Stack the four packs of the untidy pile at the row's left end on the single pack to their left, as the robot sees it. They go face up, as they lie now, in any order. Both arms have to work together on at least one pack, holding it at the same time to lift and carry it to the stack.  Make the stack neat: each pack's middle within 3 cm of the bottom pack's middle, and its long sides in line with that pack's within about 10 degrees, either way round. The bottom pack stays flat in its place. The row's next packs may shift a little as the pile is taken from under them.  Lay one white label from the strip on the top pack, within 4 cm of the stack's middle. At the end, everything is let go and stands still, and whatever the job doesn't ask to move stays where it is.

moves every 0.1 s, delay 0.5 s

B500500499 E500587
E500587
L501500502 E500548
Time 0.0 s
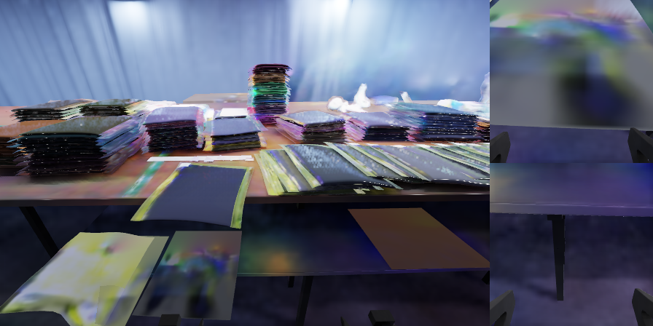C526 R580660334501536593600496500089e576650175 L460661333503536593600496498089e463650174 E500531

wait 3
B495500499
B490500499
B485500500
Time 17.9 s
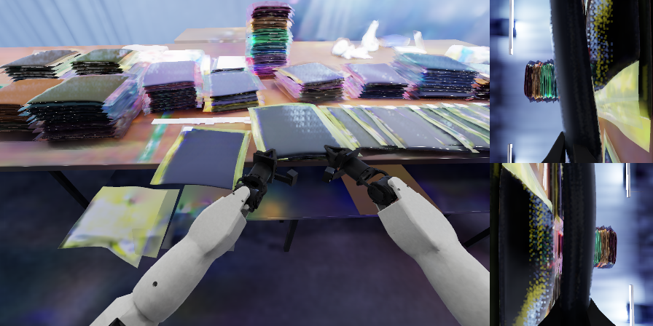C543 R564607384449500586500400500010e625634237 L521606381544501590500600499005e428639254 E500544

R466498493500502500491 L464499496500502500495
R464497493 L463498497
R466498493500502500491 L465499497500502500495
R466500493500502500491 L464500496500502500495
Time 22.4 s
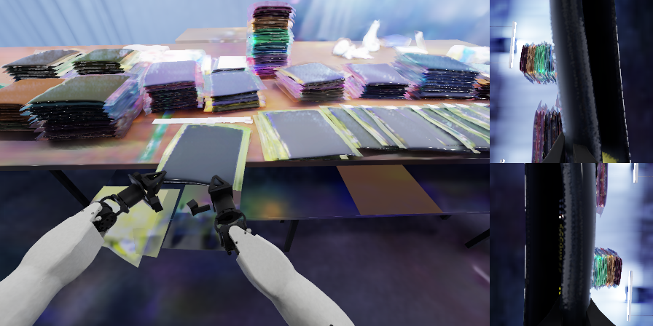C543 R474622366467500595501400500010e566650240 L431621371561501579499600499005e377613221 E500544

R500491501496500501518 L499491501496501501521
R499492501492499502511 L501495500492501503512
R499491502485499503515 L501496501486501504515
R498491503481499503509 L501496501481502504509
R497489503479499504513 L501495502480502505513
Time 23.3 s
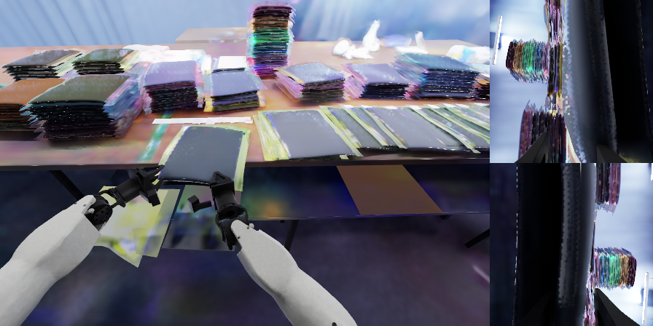C543 R475620366467515593501401517035e565649243 L431618372562516577500598480035e374608224 E500544

R490493475496499502500e504500499 L497506474496501504500
R495495472 L499510469497501503500
R502500473 L501513469497500503500
R515502477499498500500 L517507478498500503500
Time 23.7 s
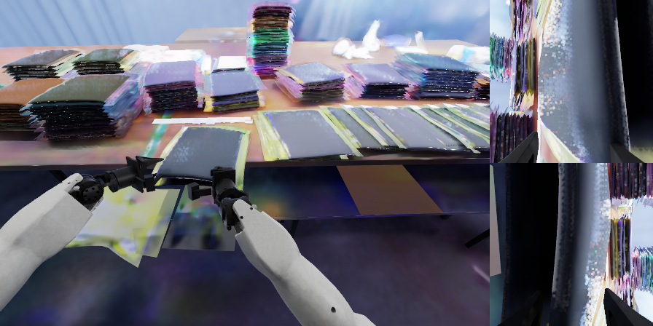C543 R476619367468537587505409541049e562647248 L431613373561534572497591459048e369600227 E500544

R525501482 L530504485498500503500
R522501489e514504485 L526499493
R526500495499499498500e514503487 L529496498500500501500e510518507
R526498494 L532497501
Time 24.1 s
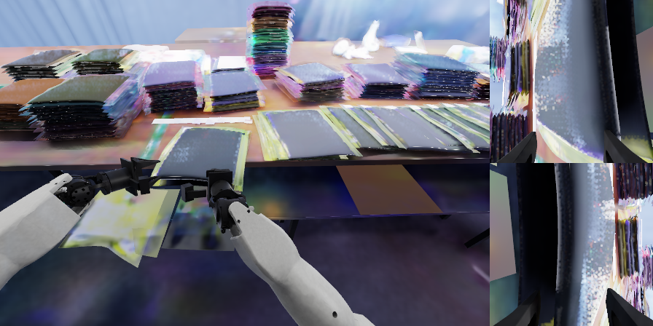C543 R475616359468539586507410543049e563648247 L431612364560536571497590457048e365594223 E500544

R531496494500497500500 L538493503500499502500
R527499497 L531491501
R528501497500499499500 L529492502501499501500
R528499496500498499500 L532495503
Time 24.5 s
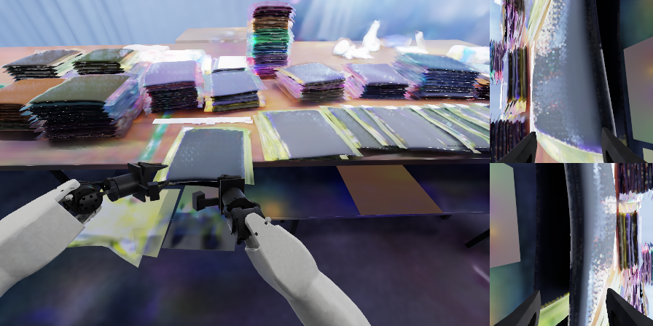C543 R485617355468539586505410543049e571650242 L440612360559539571496589455048e366595222 E500544

R533497495501497499500 L537491504501499502500
R528499498 L531492501
R527500497 L529492502501499501500
R527498495500498500500 L532495503
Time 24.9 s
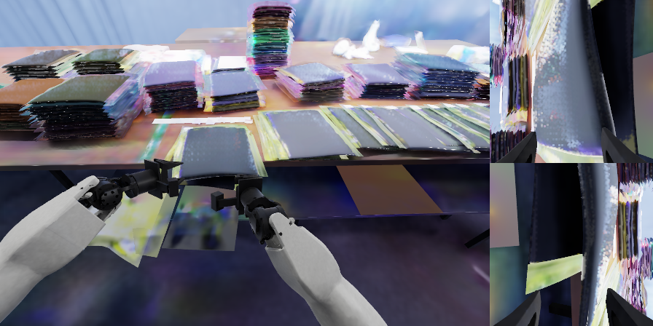C543 R496617354467539586504410543049e579650238 L452609361557539572496589455048e371602228 E500544

R533496495501498499500 L537491505501498502500
R528499497 L531491502
R526500497 L530493502
R529498496500497500500 L532499502499499502500
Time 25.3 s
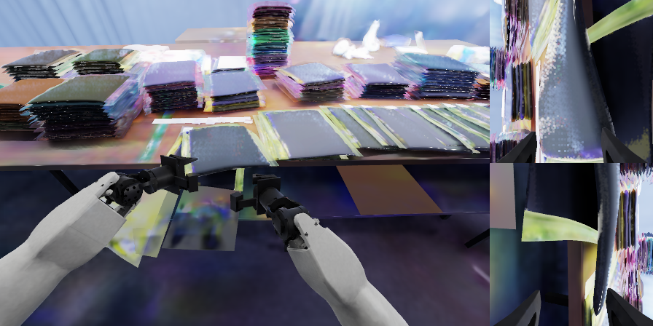C543 R508617354466539586502409542049e588650235 L464606363556539573497589455048e376609235 E500544

R533498496500497499500 L537497504
R527500497 L531497502
R524500496500498499500 L529501502500499501505
R527498495 L532505503500498502505
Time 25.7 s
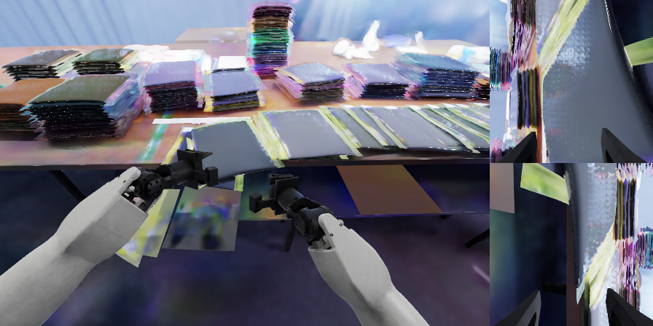C543 R520616354466538586500409541049e597648231 L476602365555537575498590457048e383614242 E500544

R535498496500498499500 L537504503
R527499497 L532504500
R524499496500498499500 L528507502500499501507e525513512
R527499496500497500500 L531513503500498502507e528514512
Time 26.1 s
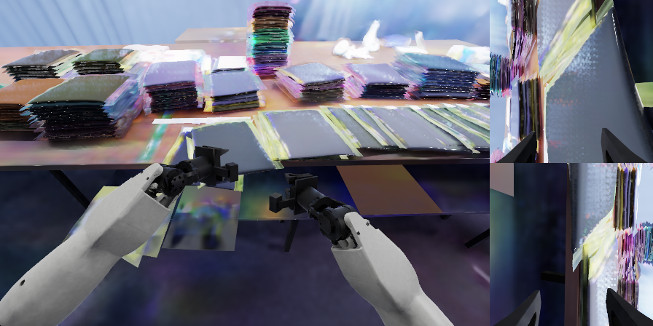C543 R532615353465538586498408540049e606646227 L488600366553538576499590456050e391619250 E500544

R534499496500498499500 L536515504499498502500
R526500497e524487490 L533511500
R522500496500498499500e522487489 L529509501500499501507
R526499496 L529511504500498502507
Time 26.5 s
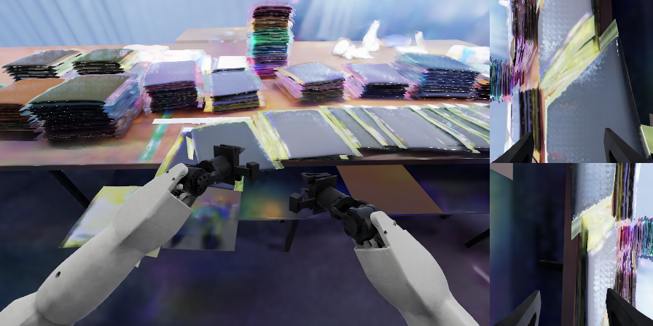C543 R544615353465537586497408539049e614643223 L500601367552537577498590457055e400623256 E500544

R536499497500498499500 L534515504500498502500
R524500497 L531512500
R523502496500498499500 L530512500500499501507
R527500497 L531513503500498502507
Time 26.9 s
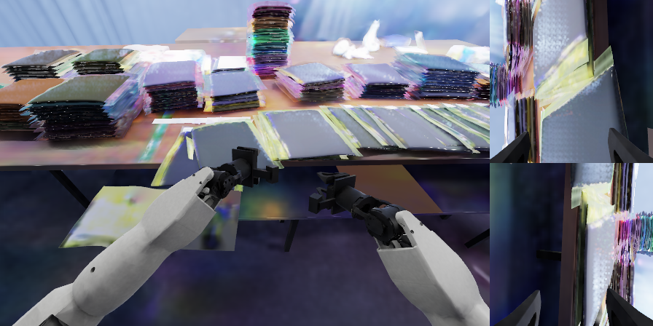C543 R556614353464537586495407537049e622640218 L512605369551538578499590457062e410627261 E500544

R534501497500498499500 L535514505
R525501498 L530510501
R523501497499498499505 L530511500499499501506
R527499497500498500505 L531513502500498502506
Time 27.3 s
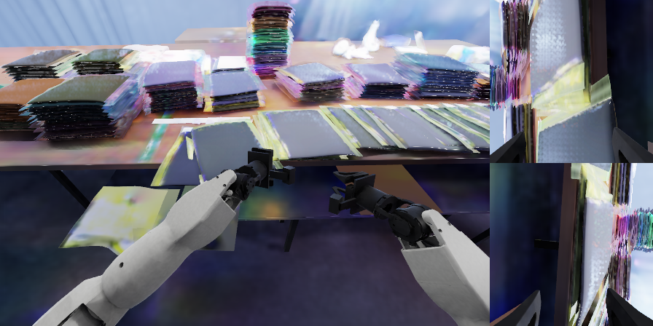C543 R568613352463535586493407535049e629636213 L524609370549538579500590457068e419629265 E500544

R534500497 L535514504
R525501498 L531511499500500501500e530508501
R522502497499498499500e513487491 L530511500500499501507e532508499
R527499497e515485491 L531514502499498501507
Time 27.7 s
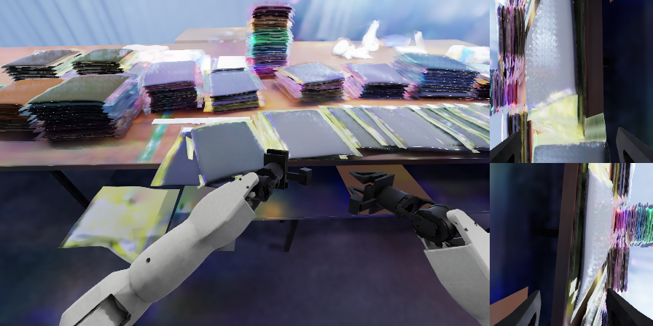C543 R580613352462535586491407535051e634632209 L535612372547538580500590457074e428631268 E500544

R536499498500498499500 L536518503
R526499499 L529514499499499502500
R523502498500498500500 L525511502500499502505
R527500497 L522509508501499502505e528503499
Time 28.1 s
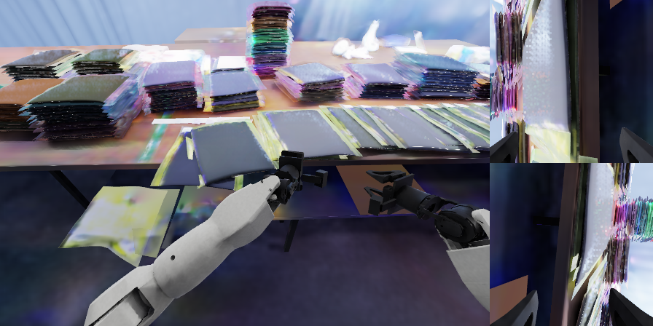C543 R592613352462535586490406534054e638628205 L546614374545537581500591459079e439633271 E500544

R534498497500499499500 L523510512e531503499
R526499499 L520510505
R522500498500498500500 L515509507
R527498498 L511511513
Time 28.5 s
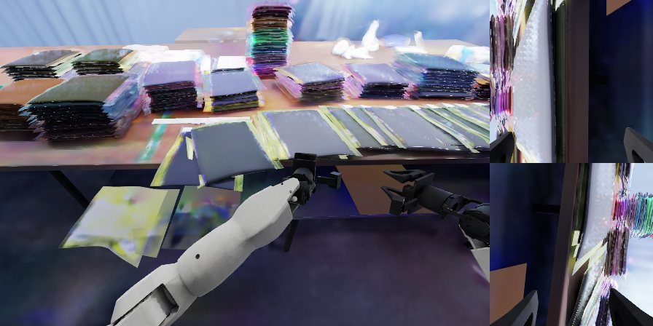C543 R605613352461535585487406532054e643624202 L557621375543538581501590457085e450635272 E500544

R535498498500498500500 L508513518
R527499500 L507508512499499502500
R510499500 L506506516e515496503
R502499499 L504507520
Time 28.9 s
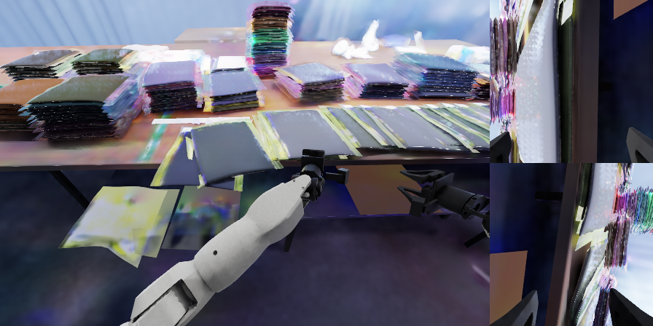C543 R616612351461534585486406531054e645621200 L564621380543537583502591458087e458634273 E500544

R498498499 L502508519
R497499499 L501512510
R496498499 L501516504
R496497499 L502519498
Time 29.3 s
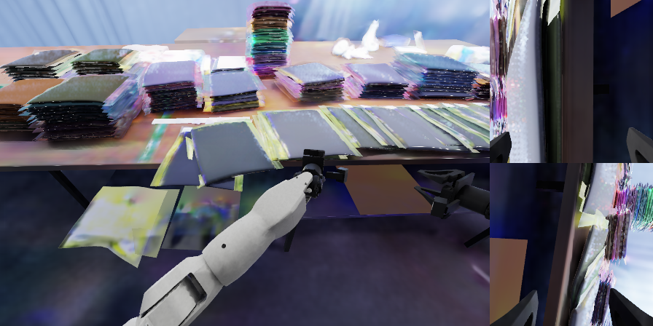C543 R629612352461535586485406531054e647619199 L566625387542538582501590457087e462633275 E500544

R496498499 L503518495
R496498500 L502516494
R498498500 L502514494
R499498500 L502514494
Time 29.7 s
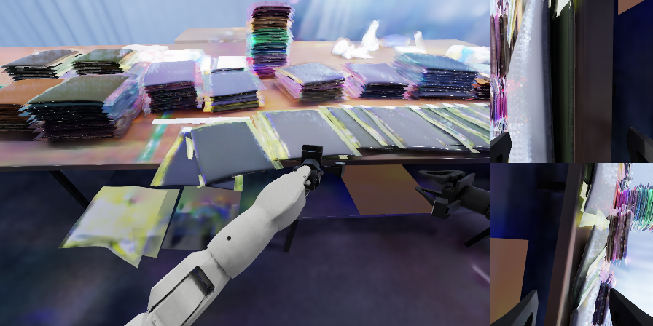C543 R629612351461535585485406531054e647619199 L565627394541538583502591458087e466632276 E500544

R499498500 L502514494
L501516493e496502497
L501518493e496502496
L501516494
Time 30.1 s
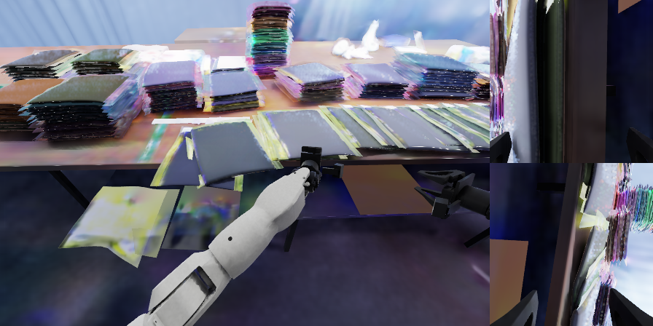C543 R628612351460534585485406531054e647619199 L565629394541537584502591459087e466632275 E500544

L500514494498501502500
L500513494498501502500
L500513494498501502500
L500513494498501502500
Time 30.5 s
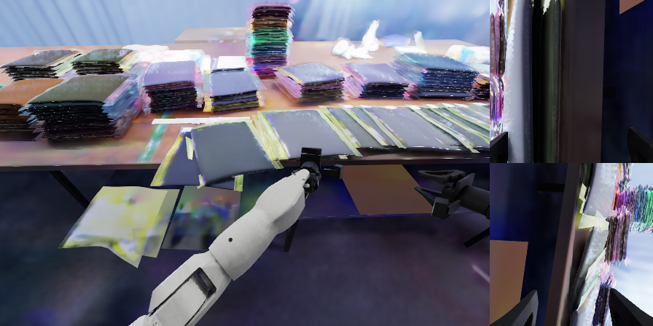C543 R628612351460534585485406531054e647619199 L566630394541535584504592460087e466633275 E500544

L500513494498501502500
L500512494498501502500
L500512495498501502500
L500511496498500502500
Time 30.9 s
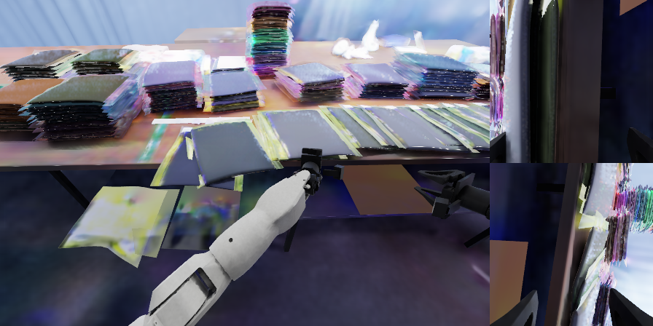C543 R628612351460534585485406531054e647619199 L566630394541535584504592460088e466633275 E500544

L500510496
L501509496
L501509496497501501500
L501499491
L500489485
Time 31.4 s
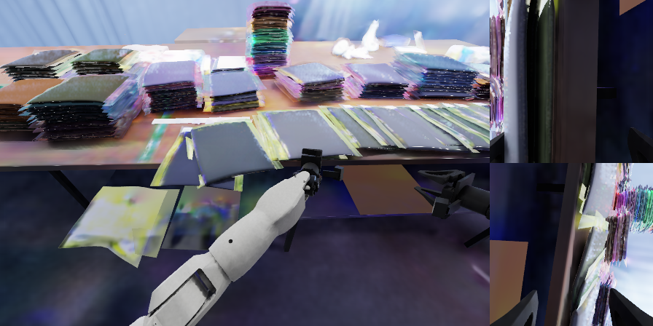C543 R628612351460534585485406531054e647619199 L566631394541534584503592461088e466633275 E500544

L491485480500497500500
L482482479505495500500
L472488480507492500491
L467490481508491500491
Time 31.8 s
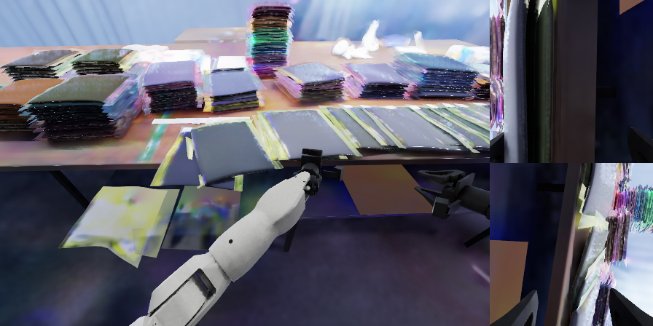C543 R628612351460534585485406531054e647619199 L566630393541535584502592460088e465633274 E500544

L469490484508491500500
L469491483508492501494e489515471
L468489482509491501494e494517466
L470491481508491500500
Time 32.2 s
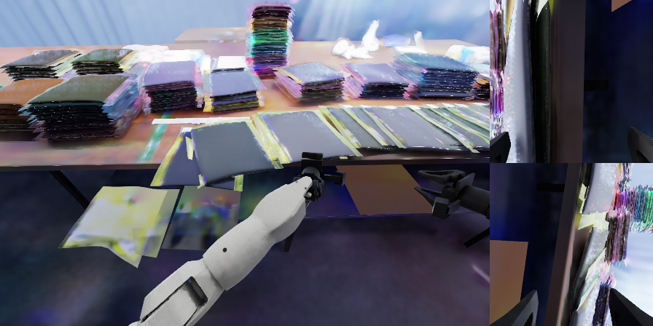C543 R628612351460534585485406531054e647619199 L561629384536536586503592460084e460636270 E500544

L471492481508491500494
L466490484509490501494e496513466
L466487488509490502500e504514463
L465491487508490501493
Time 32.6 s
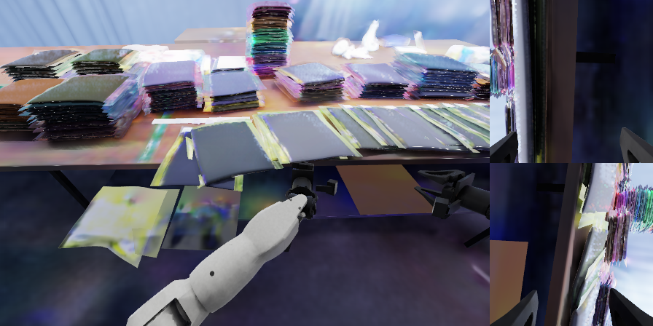C543 R628612351460534585485406531054e647619199 L548628377525529592505595469073e453641261 E500544

L470492485508490501493
L473490488508491502500e507509468
L466488494509490503494e512509466
L461491493509488502493
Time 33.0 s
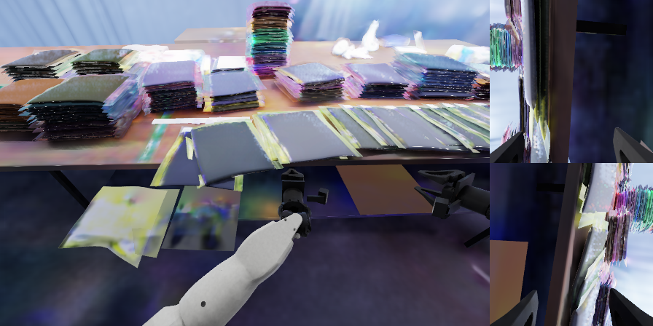C543 R628612351460534585485406531054e647619199 L534627370511521597506597479067e450647249 E500544

L472491491508491502500
L471489494508491503494e514505473
L465487498509490504494e521505471
L469490498506490502500
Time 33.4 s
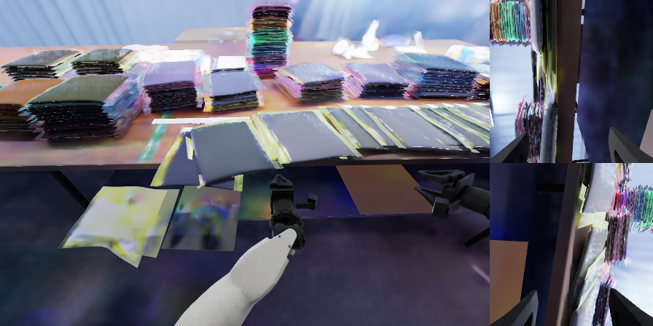C543 R628612351460534585485406531054e647619199 L522628366499513599504599487057e451651237 E500544

L484493501504494501500
L487489507505496501500e524500489
L484484511506496502500e532500488
L487487511504496500500
